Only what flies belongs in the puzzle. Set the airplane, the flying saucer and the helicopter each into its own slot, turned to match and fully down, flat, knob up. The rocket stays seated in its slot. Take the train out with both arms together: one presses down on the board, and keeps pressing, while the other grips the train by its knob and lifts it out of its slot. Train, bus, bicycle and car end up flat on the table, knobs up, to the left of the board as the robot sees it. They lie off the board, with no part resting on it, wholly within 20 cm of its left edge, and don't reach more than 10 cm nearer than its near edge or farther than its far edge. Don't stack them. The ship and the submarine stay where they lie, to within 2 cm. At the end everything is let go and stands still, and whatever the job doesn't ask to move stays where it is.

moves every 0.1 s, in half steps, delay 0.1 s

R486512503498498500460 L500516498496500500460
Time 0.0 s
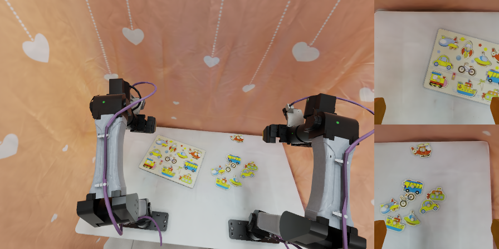C552 R597631337504587549600500491093 L459635348506590544600498492093

R474524503494496500460 L500532496494498500460
R458540506492496500460 L502556494488496501460
R448544509492496500460 L502568492486496503480
R444546509494496498460 L502568492488494503489
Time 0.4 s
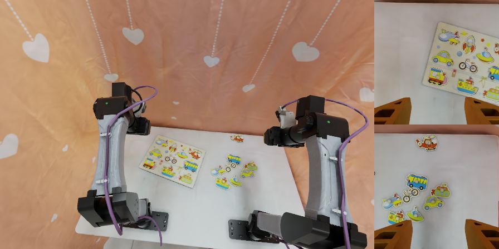C552 R592637337501590543600501496035 L459642348506592539600497493040

R444544507496498498475 L502568492490494503500
R444542507496500498492 L502568492490492505500
R444540507496502498500 L502566494490492505500
R446540507498502498500 L502566494490492505500
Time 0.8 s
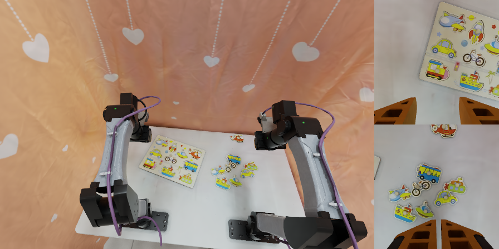C552 R581647337498593536600501502000 L460655346504596529600497495034

R446544507496502498500 L500568494490492503500
R446548507494502496500 L500574494488492503500
R442550507494500496500 L502578494486492503500
R442556507492500496500 L504582496484494503500
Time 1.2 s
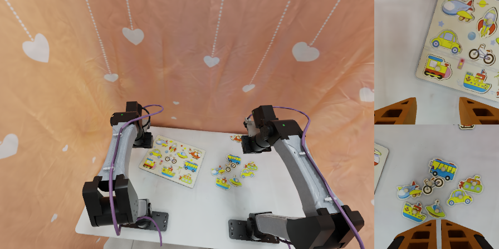C552 R570655337497595532600501507000 L460667345503597523600498498034

R442558505490502497500 L502584496482494503500
R442556505490502497500 L502586494482492503500
R442556505490500497500 L502584492482492503500
R442558501490500497500 L502584492482492503500
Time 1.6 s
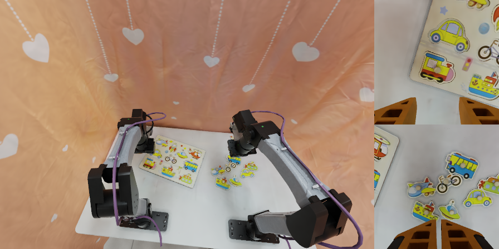C552 R560664337497597525599500511000 L460680344502599514600498501034

R442558499490500497500 L502584492482492501500
R440558495490500497500 L501586490482494501500
R440558495490500497500 L501586488480494501500
R439560491490500497500 L501558490486496503500
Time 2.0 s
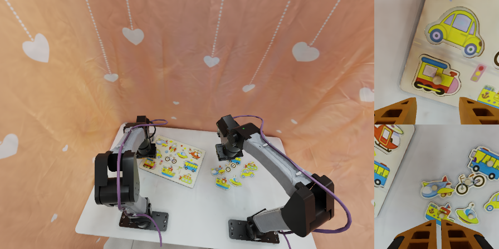C552 R549673336497598518599501516000 L461693343502600505600498504034

R439560489490500497500 L502532492492496502500
R439560487490498495500 L502510492
R439560487488498495500 L501506488494498502500
R439562483488498495500 L501506484492498502500
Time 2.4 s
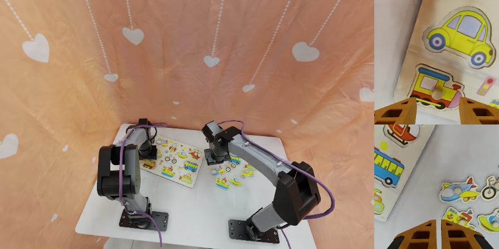C552 R539682334498599512598500520000 L461698344501600504600499505034

R439560481488498497500 L501506482492498502500
R441554481488498499500 L501506482492500500500
R447546483488500499500 L501506484492500500500
R455538485490500499500 L501502486494500500500
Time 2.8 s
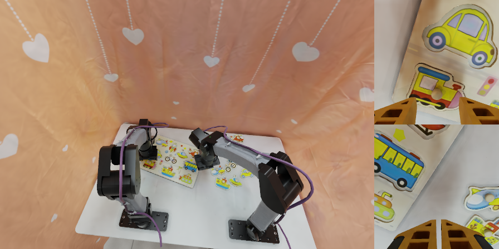C552 R529693331500600506597498524000 L461699344500600503600499505034

R467520490494502500500 L501502488494500500500
R470512494496502502500 L501502490
R470510496496502502500 L500502492
R470512494494500500500 L500502494
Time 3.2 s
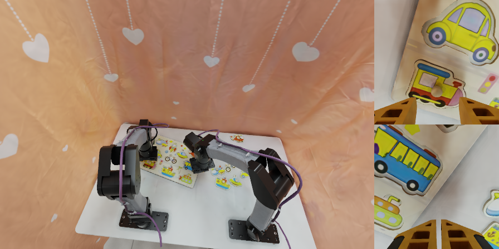C552 R526696330501600504597498525000 L461699343500600501600500505034

R471512492494500500500
R476510493494500500500
R478508493
R476508493494500500500
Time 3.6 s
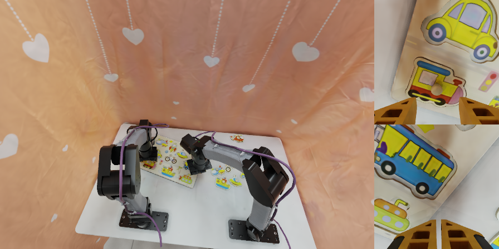C552 R523699329501600502597498526000 L461699342500600500600500505034

R475508491494500500500
R480504493
R486502495
R490498497
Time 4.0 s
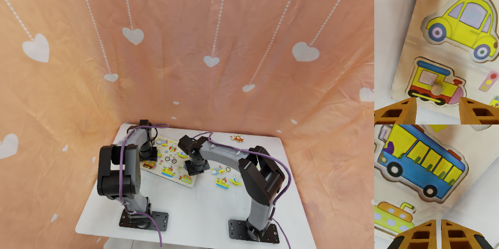C552 R521700328501600501596498527000 L461699342500600500600500505034

R492498496
R492498496
R492498496
R494498496
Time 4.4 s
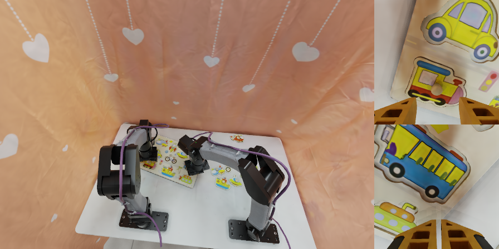C552 R520700329501600502597499526000 L461699342500600500600500505034

R498500494
R504500492
R506500492
R508500494
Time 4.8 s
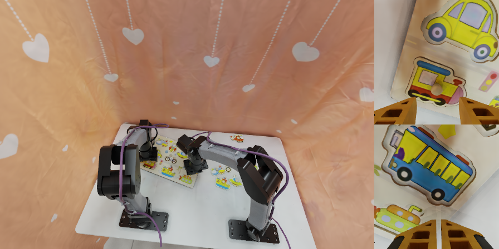C552 R519700329500600501597500526000 L461699342500600500600500505034

R508500494
R506500496
R504500498
hold
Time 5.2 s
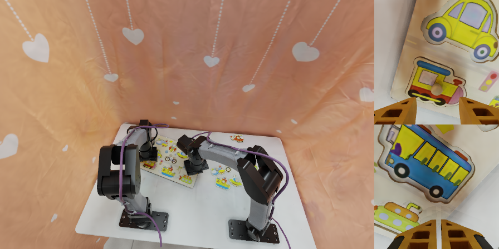C552 R520700328501600500597499526000 L461699342500600500600500505034

hold
hold
hold
R494508500 L500512500
R490516499502498502500 L498524498
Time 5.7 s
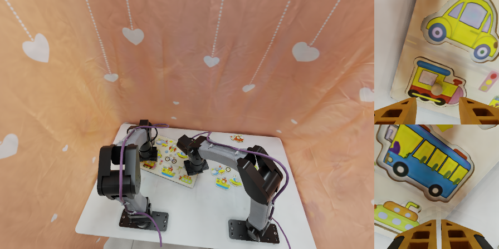C552 R520700328501600500597499526000 L461699342500600500600500505034

R490524499 L498530500
R490528501 L499528510
R492530502 L499518518508502500500
R496534500 L499510520508502500500
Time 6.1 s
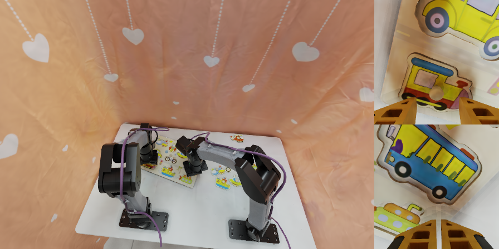C552 R519702328502600499596498527000 L461704340500600497600500505034

R498532500 L499504518508502500492
R498528500 L499502516506502500492
R498522500 L501500514506502500492
R498520500 L501500514506502500500
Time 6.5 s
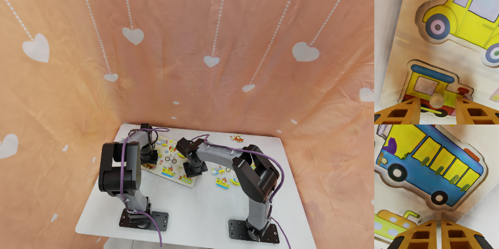C552 R519704327502600499596498527000 L461704340500600498600500505026

R498520500 L501500514506502500494
R500518498 L501500512
R500518498 L501500510
R500518498 L500500508
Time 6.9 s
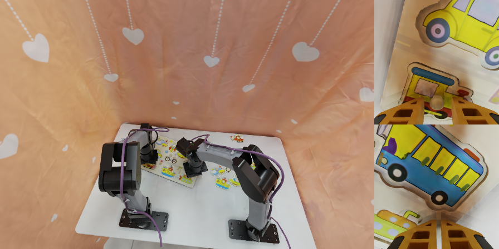C552 R519704327502600499596498527000 L461704341500600499600500505020

R500518498 L500500506
R500518498
R500518498 L500500500500500500480
R500518498 L500500500500500500480
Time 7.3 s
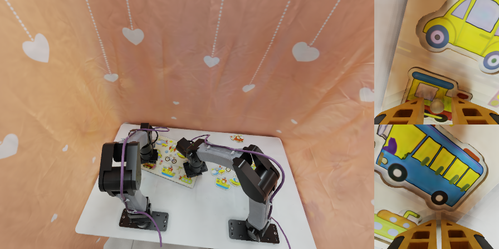C552 R519704327502600500596499527000 L461704342500600500600500505015

R500518498 L500500498500500500490
R500518498 L500500498498500500490
R500518498 L500500498498500500490
R500518498 L500494500502500500490
R500518498 L500488504504500500490
R500518498 L500478506508500500490
R500518498 L501470510514500499490
R500518498 L501460512514500501490
R500518498 L501454510516500501490
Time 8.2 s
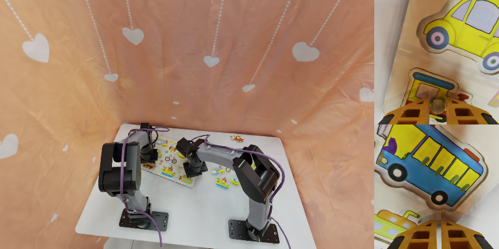C552 R519704327502600500596499527000 L461704342500600502600500504010

R500518498 L500456508514500499490
R500518498 L498462504510500499490
R500518498 L500464502508500500490
R500518498 L500462502506500500490
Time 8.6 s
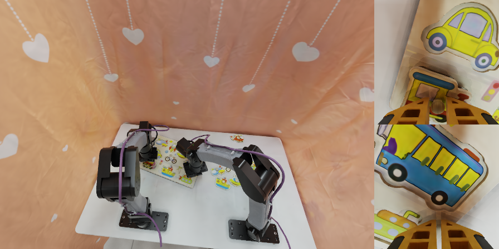C552 R519704327502600500596499527000 L461701344500600507600500504010

R500518498 L500458502506500500490
R500518498 L500454502508500500490
R500518498 L500456506508500500490
R500518498 L500460506508500500490
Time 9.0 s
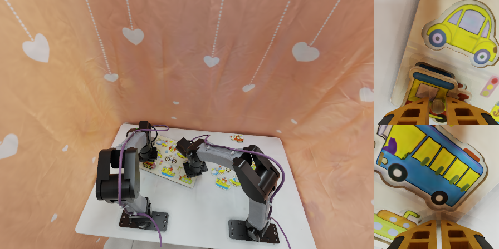C552 R519704327502600500596499527000 L461699343500600507600500504010

R500518498 L500464506506498500490
R500518498 L500466506506500500490
R500518498 L500468506508500500490
R500518498 L500468508508500500490
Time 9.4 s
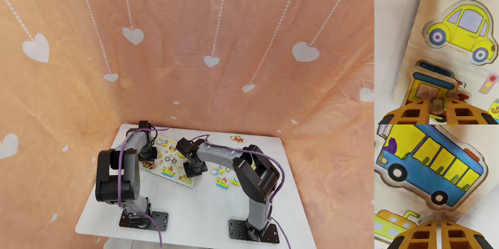C552 R519704327502600500596499527000 L461698343500600507600500504010

R500518498 L500472508506500500490
R500518498 L500482504
R500518498 L500496500
R500518498 L500502496
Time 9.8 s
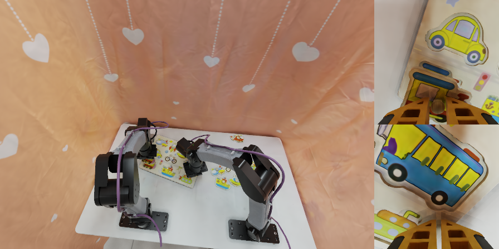C552 R519704327502600500596499527000 L460694344499599511600500504010

R500518498
R500518498
R500518498
R500518498
R498512500 L484500505498494500490
R496506502 L469498510496488500490
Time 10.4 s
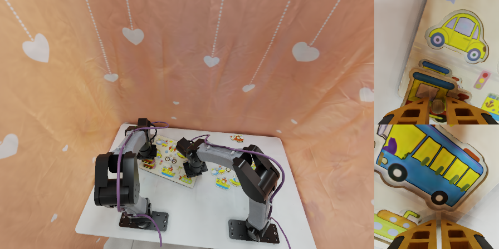C552 R519704327502600500596499527000 L460694344499600510600500504010

R496500502 L445496517494482498490
R496494502 L431500522490478499490
R494490504 L423510518486478497490
R494484502 L421516514484478497490
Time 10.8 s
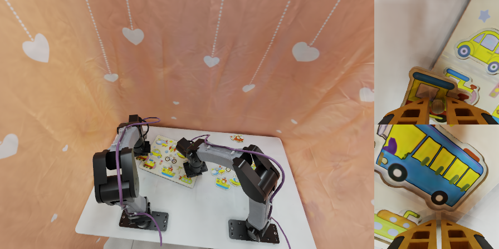C552 R519704327502600500596499527000 L451692347498600510599500515010

R494466502502502504534 L426526510484480495490
R494450504502502504534 L430536508486482495490
R500426504502500504522 L448552501486486495490
R510408503 L464560500488490497490
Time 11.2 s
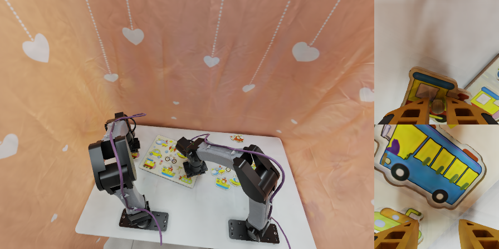C552 R518702328502600499596499526033 L437695349499600503596500529010

R540412504508498504500 L482560503494496496490
R564422504512496505500 L488556509
R586442503516492505500 L494550508
R602464500516490501500 L498550500
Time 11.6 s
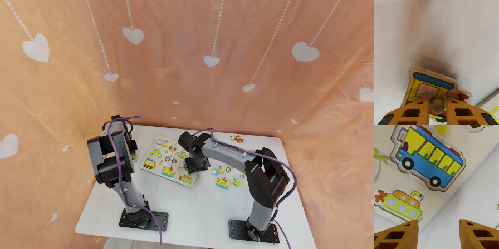C552 R524692328498600503597502526033 L434700350499600502595500531010

R600480500516488501500 L502546496
R595484509520486503500 L502542496
R589484515526486505500 L502536494
R583482517528484506500 L504534492494500498490
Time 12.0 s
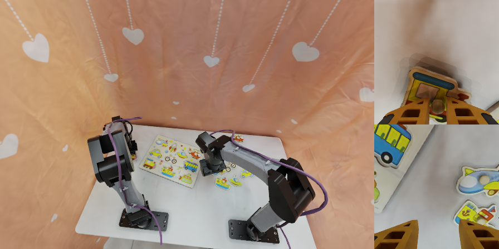C552 R538691325498600504596501528033 L434702351499600503595500530010

R581482517530484506500 L503532490494498498516
R581482517532484506500 L505532490494498496516
R581490513530484506500 L505530490492498496521
R579496510530482506500 L504522492494500498509
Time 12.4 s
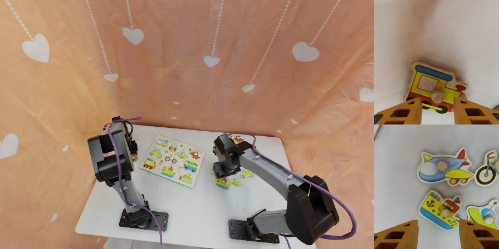C552 R553691324495599511595501530033 L434703351499600502595500530026

R571510508528482506500 L502494496496500498505
R560520507528480506500 L500470498
R535514512524482507500 L500466500
R523514517524482507500 L500450500
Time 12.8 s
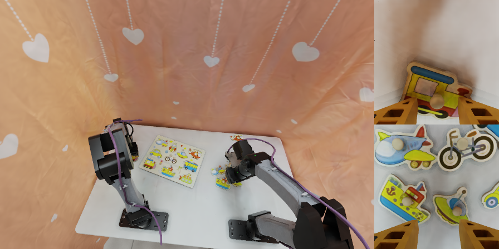C552 R567695321493598517594501533033 L435705349501600499595500530033

R517512523526484507500 L498440504
R519514521524488507500 L498434504
R517510521524490505500 L500434502
R509500526522490505500 L500438498
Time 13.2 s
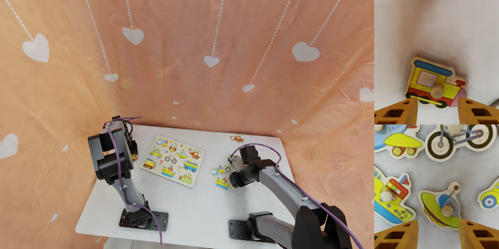C552 R570699320491598519593502536033 L434702350501600498595500530033

R503492526522492503500 L500442498
R499488526520492503500 L500444500
R499486522518494503500 L500446500
R499488520516496503500 L500444502506498504500
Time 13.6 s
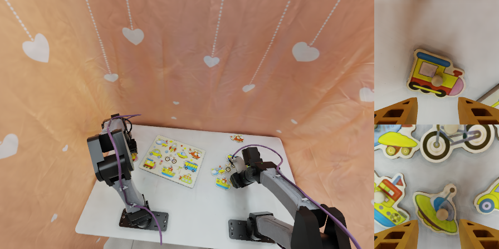C552 R570701320490597522592501539033 L434698350501600497595499530033

R501488518516496503500 L500444502506500504500
R501488520516496503500 L498446502506498504500
R499490516514498501500 L498454504506498502500
R499494512508498502500 L500460502
